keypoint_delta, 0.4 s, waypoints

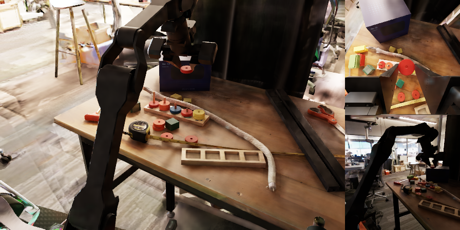R 39 345 892, 19 84 51, 94 -1 -33, 33. Camera 519, 0 50 87, 100 0 0

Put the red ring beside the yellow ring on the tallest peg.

R459556547447510467438509516
